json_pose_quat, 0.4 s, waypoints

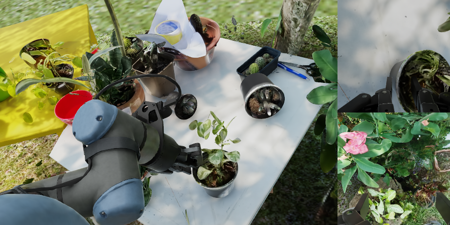R 374 -376 420, 46 -3 -89, -2 -100 3, 88. L 377 234 79, 36 -28 -89, 23 -90 38, 28. Camera 0 0 713, 59 39 -71, 32 -92 -24
{"right": {"position": [0.374, -0.376, 0.420], "rotation": [0.017, 0.971, -0.005, 0.239], "gripper": 0.088}, "left": {"position": [0.377, 0.234, 0.079], "rotation": [0.173, 0.961, 0.147, 0.159], "gripper": 0.028}}

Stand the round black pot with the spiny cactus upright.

{"left": {"position": [0.366, 0.243, 0.112], "rotation": [0.172, 0.961, 0.147, 0.159]}}
